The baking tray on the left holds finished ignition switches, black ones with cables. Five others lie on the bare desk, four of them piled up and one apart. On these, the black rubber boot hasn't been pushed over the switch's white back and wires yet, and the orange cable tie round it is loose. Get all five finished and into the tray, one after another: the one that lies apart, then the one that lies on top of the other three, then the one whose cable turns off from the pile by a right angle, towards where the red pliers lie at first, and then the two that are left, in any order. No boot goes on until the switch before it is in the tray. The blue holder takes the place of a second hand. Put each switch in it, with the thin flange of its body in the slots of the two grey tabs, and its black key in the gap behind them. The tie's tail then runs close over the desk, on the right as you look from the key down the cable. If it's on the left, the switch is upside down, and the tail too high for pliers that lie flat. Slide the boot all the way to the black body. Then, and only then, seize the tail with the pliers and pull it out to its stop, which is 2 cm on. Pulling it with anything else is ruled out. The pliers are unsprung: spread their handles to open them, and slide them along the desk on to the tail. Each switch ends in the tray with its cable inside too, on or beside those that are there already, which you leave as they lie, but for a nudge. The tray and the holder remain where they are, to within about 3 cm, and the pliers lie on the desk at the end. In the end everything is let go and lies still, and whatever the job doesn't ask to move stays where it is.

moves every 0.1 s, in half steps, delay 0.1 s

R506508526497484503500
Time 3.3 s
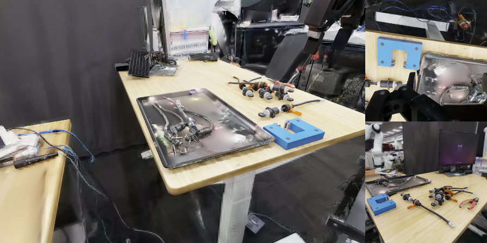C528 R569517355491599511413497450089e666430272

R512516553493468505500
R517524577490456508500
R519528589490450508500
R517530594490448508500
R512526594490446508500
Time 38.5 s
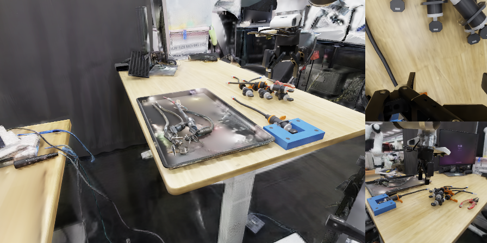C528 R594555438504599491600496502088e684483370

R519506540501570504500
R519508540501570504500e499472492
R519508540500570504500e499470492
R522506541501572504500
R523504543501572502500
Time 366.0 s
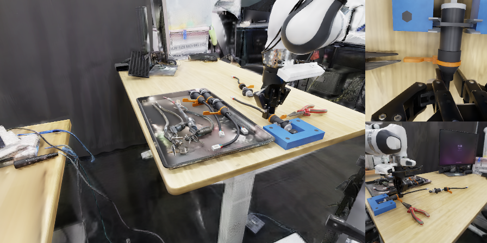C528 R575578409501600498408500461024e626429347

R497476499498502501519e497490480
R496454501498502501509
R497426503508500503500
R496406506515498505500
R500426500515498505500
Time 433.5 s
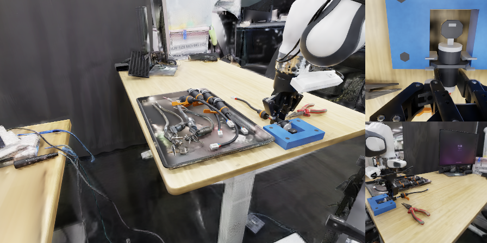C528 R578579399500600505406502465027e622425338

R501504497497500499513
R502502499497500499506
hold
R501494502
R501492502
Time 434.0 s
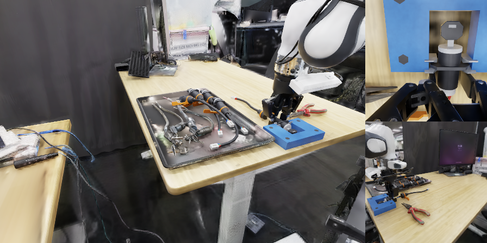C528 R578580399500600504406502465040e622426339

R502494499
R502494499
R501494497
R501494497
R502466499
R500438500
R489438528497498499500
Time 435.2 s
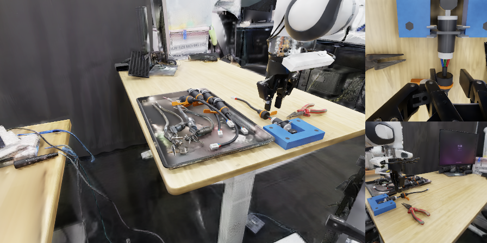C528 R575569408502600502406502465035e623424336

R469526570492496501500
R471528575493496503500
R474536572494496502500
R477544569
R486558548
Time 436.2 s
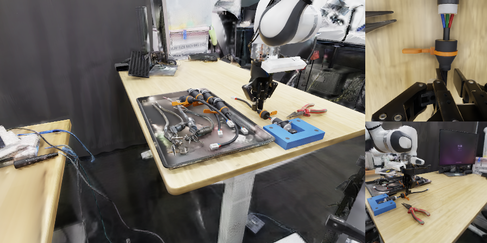C528 R569577422502600495406500465021e620434352

R513516478
R518516463504498500500
R522512451507498502500
R526506445507498502500
R531504435
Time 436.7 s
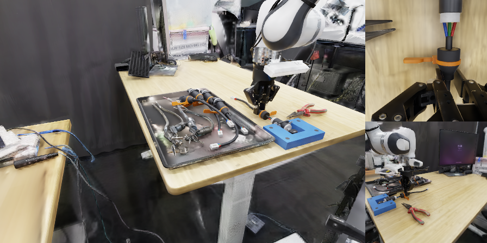C528 R570579419501600496407499464022e620434351

R535506424
R534508421
R534508421
R532508421
R531506424
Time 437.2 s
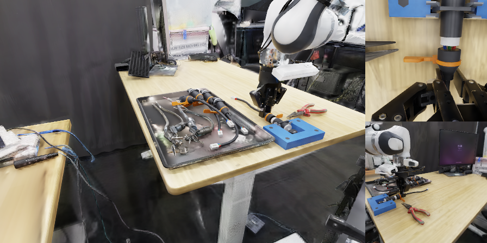C528 R573579412501600497407500463022e621431347

R527506436
R521506449
R521508454
R521510454
R510510477
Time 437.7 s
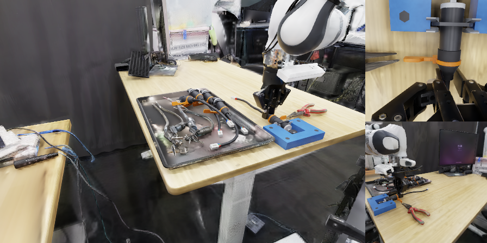C528 R574578409500600499407500463022e622429345

R502510499495502498500
R502510499495502498500
R502510499
R500506500497502499522
R499498498497502499522
R500476500498502501519
R496452501498502501510
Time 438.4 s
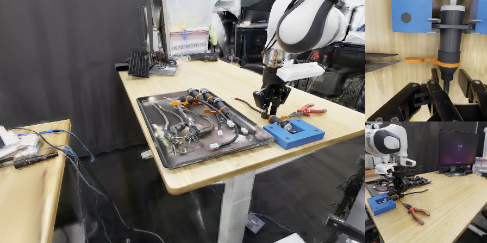C528 R575578409502600497407501463038e622429344

R496424506508502503500
R497404508515500507500
R503422501515498505500
R510452492510496503500
R514480486
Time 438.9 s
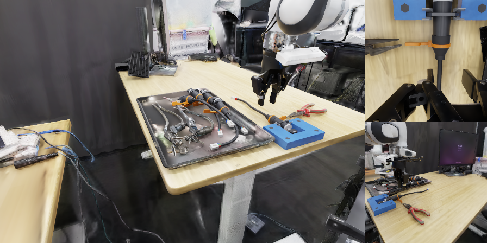C528 R572566412500600502406500465044e623425337

R512496487
R511502489
R510502492
R507500495
R501496497
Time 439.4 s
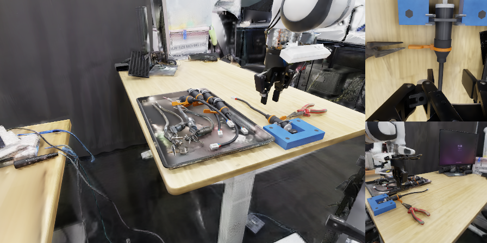C528 R574565410500600502407501464044e624424334

R498496501
R496498501
hold
hold
hold
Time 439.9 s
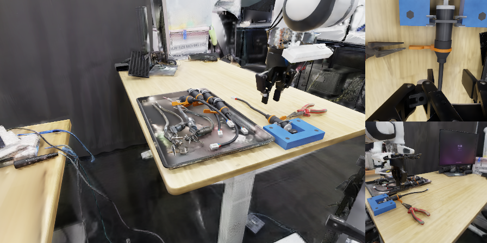C528 R574564410499600503407501463044e625423333

hold
hold
R517502504498484501492
R535504508498468501492
R551506510498456501494
R560504511500452500500
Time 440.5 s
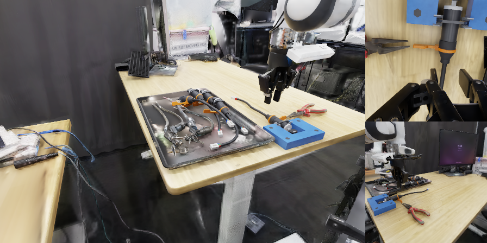C528 R577565411499600503411500455036e625423333

R559504509499450498500
R559502508499448498500
R556500506499446498500
R556500506500446500500
R556500506500446500500
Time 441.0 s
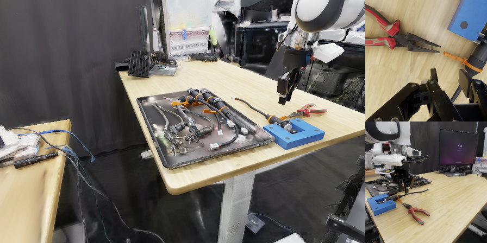C528 R589566413498600501431500428035e628423334

R556500506500446500500
R556500506499446498500
R556500506499446498500
R557500508499446498500
R559500508499446498500
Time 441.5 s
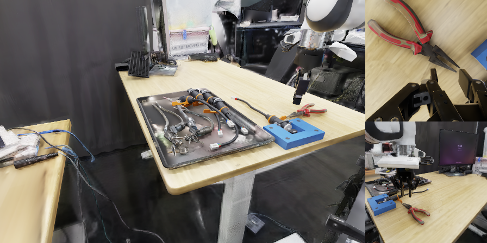C528 R600567415498600501459500409035e631423334

R559500508499446498500
R561500509501446497500
R561500509501446497500
R562500511500444496500
R562500511500444496500
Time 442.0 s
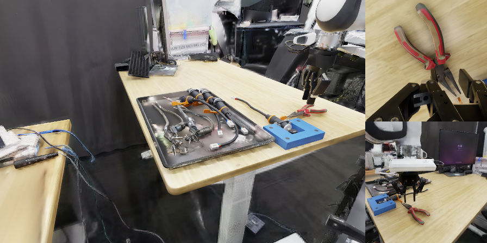C528 R610568417498600500493500400035e634423334

R562502511500446496500
R548502507500460496500
R543502507500464496500
R539504507500464496500
R538504509500466496500
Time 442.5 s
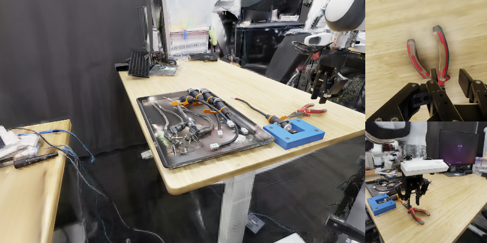C528 R619568418498600500521500402035e636423335

R531504508499474496500
R524510506499480496500
R515516505499484496500
R513522506499484496500
R511528506499486498500
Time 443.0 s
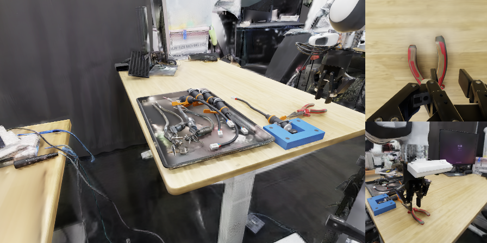C528 R623568418499600500535500406035e637423335

R512530508499486498500
R512528508501488497500
R510522509501490497500
R508516510501494497500
R507512508
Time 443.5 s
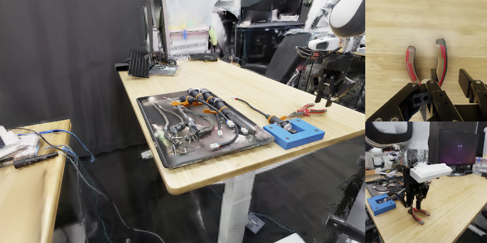C528 R624571418499600500541500409035e638424337

R507510508
R507510508
R505510507
R500508506
R498504507
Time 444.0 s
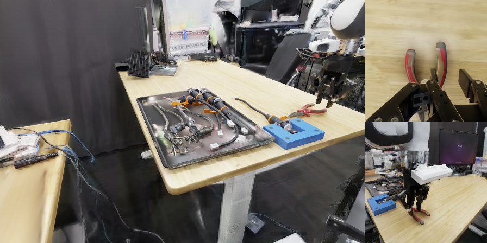C528 R625572418500600500543500410035e638424338

R496500506
R496498506
R496498506
R497498503
hold
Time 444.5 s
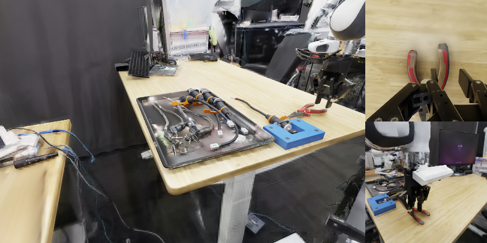C528 R625573419500600500543500410035e638424339

hold
hold
hold
hold
hold
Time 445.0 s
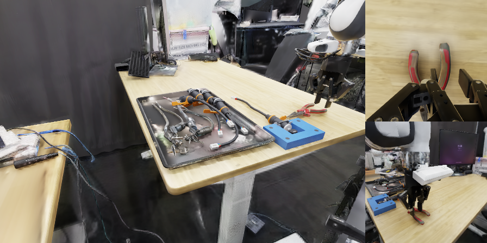C528 R625573419500600500542500409035e638424339

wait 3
R500504496498502501500
R499510496498504501500
R499514496
R499518498
R498522501
R499522503
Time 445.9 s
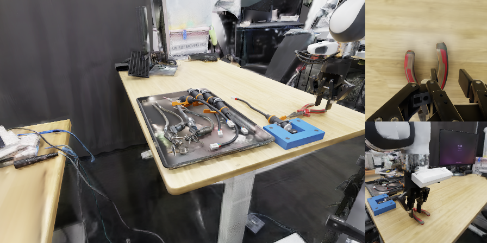C528 R625574418500600499541499409035e638425340

R498522505
R497522508
R495524510
R495524510504502500500
R495520508
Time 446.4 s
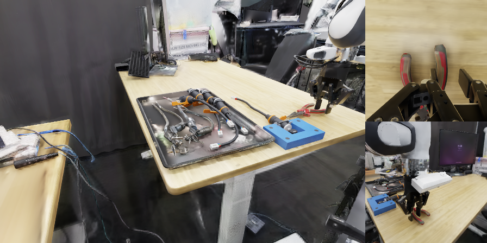C528 R625578418501600497541497409035e639426343

R495514508
R495508508505500502500
R497504510505500502500
R497502510505500502500
R496504512505500502539
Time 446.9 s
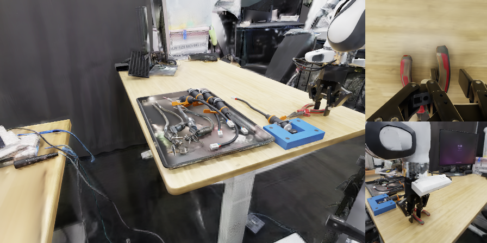C528 R625580418501600498540498408035e639427345

R494508513503500501539
R497506508503500501536
R495508510500500500527
R494508513500500500518
R494506513500500500509
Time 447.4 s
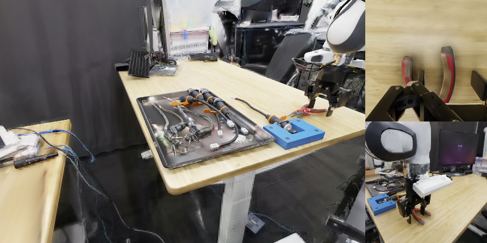C528 R624581420500600500540500408070e639428346

R493506515
R493504515
R494504513
R494504513
R492504514
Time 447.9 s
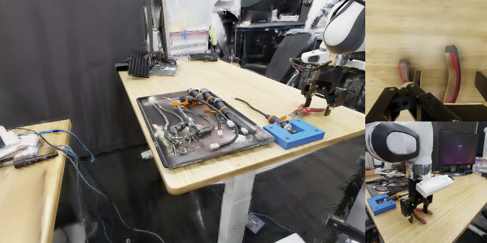C528 R623581422500600500540500408075e639429348

R495502510
R496502506
hold
R502498493
R506496487
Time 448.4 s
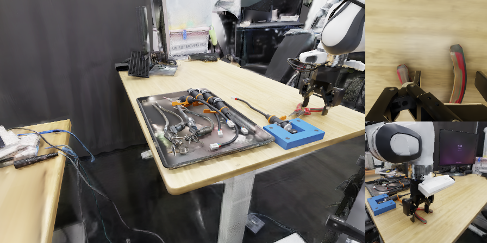C528 R622582424500600501540501408075e639430349

R507494485
R509494479
R511492472
R512490470
R513488467
R515484466
R515480466
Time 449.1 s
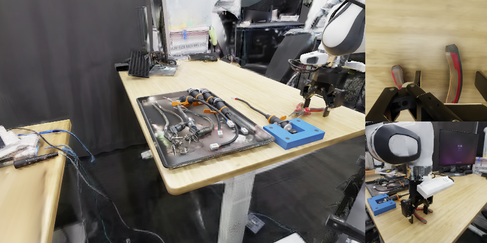C528 R623583422500600500540500408075e639430349

R515480471
R512482476
R510484481
R508486482
R508486482
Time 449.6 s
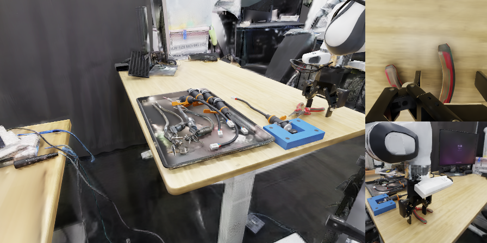C528 R624582421500600499540499408075e639429348

R508486482
R507486485
R503490490
R498494494
R495498498
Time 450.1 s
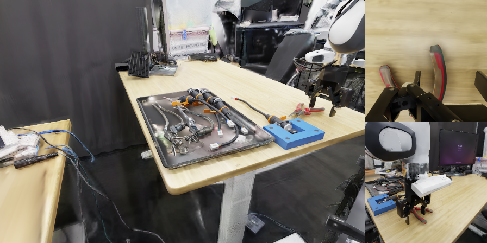C528 R625580419501600500539499408075e639428345

R496502501
R497502503
R499502503
R499504503
R499504503
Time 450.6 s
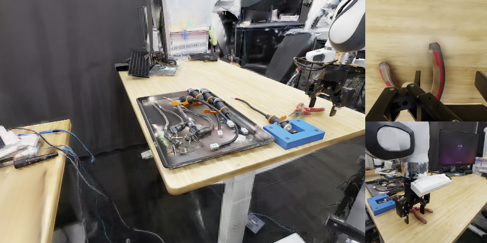C528 R625580418500600500540500408075e639427345

R499504503
R499504503
R499504503
R499504503
R499502503
R499502503
R499502503
R499502503
R500502504
R500502504
R500500504
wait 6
R501500497500500500460
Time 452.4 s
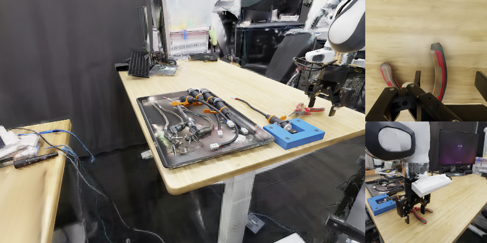C528 R625580419500600500540500408075e639427345

R501500497500500500460
R501500497500500500460
R501500497500500500460
R499500498500500500460
R499500498500500500460
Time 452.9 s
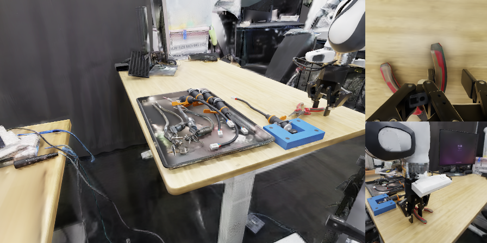C528 R625580419500600500540500408038e639427345

R499500498500500500467
R499500498500500500477
R499500498500500500481
R499500498500500500481
R499500498500500500481
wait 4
R497500493500512500490
R493500488500522500490
R489500483500532500490
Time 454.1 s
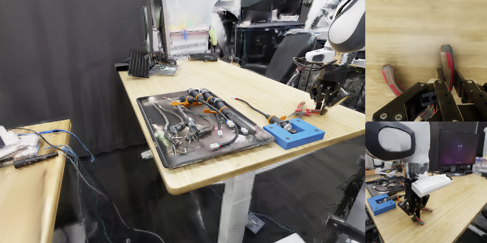C528 R625580419500600500538500408019e639427345

R488500479500538500490
R488500479499530498490
R490500480499520498490
R487500482499512498490
R483500479499508498490
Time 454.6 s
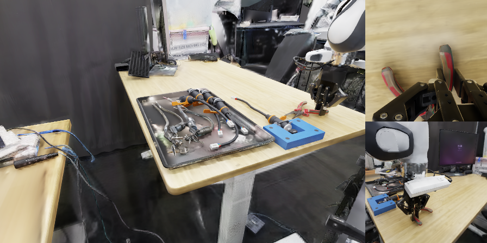C528 R624580418499600500524500403018e639427345

R479500478
R476500477
R479500478
R479500478
R479500478
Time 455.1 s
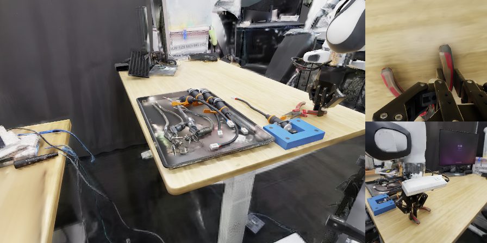C528 R621580416499600499523500403018e638427344

R481500479
R484500480
R487500483
R490500485
R492500486
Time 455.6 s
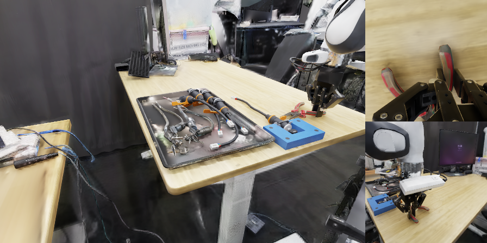C528 R620580415500600499523499403018e637427344

R492500486
R493500488
R496500491
R500500494
R500500496
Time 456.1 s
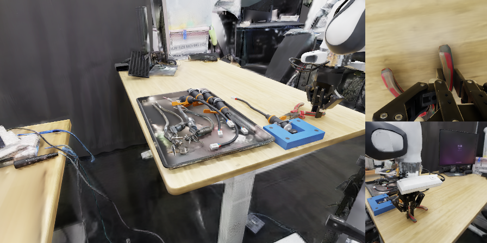C528 R618580414500600499521499402018e636426343

R504500499
hold
R504500500
hold
R504500500500500500516
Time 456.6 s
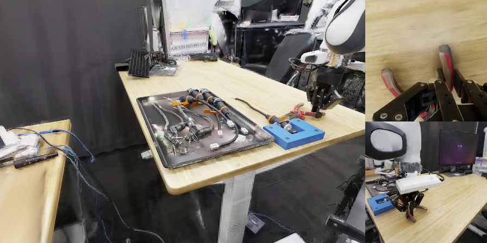C528 R618580413500600499521499402018e636426343

R504500500500500500516
R504500500500500500516
R501496504502498499508
R497494510
R497494510
